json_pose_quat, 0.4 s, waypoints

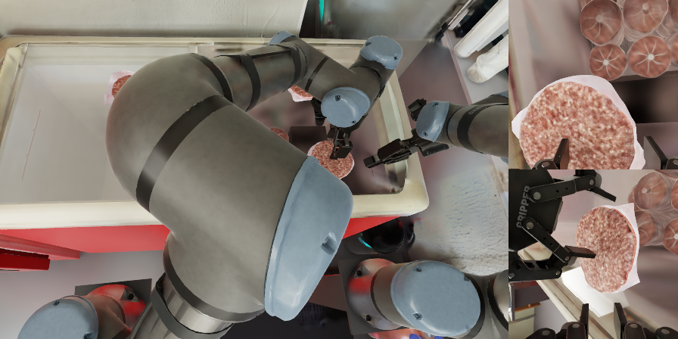R 311 -338 34, -12 78 -62, 10 -61 -79, 26. L 382 -264 -11, -18 3 -98, 97 -15 -18, 70. Camera 56 41 722, 35 -10 -93, -10 -99 7
{"right": {"position": [0.311, -0.338, 0.034], "rotation": [0.437, -0.896, -0.072, 0.033], "gripper": 0.026}, "left": {"position": [0.382, -0.264, -0.011], "rotation": [0.069, -0.755, -0.649, 0.059], "gripper": 0.070}}

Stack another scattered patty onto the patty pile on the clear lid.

{"left": {"position": [0.374, -0.263, -0.014]}}
